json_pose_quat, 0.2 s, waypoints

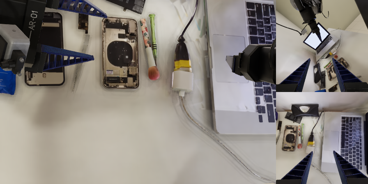R 329 -155 140, 47 3 -88, 5 -100 -1, 60. L 337 123 192, -13 -98 -13, -68 18 -71, 68. Camera 129 213 708, 23 -27 -94, -7 -96 26
{"right": {"position": [0.329, -0.155, 0.140], "rotation": [0.010, -0.970, -0.023, -0.243], "gripper": 0.060}, "left": {"position": [0.337, 0.123, 0.192], "rotation": [0.286, 0.236, -0.714, 0.593], "gripper": 0.068}}

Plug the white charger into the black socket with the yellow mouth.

{"right": {"position": [0.330, -0.160, 0.147], "rotation": [0.010, -0.969, -0.026, -0.247], "gripper": 0.061}, "left": {"position": [0.336, 0.123, 0.192], "gripper": 0.069}}
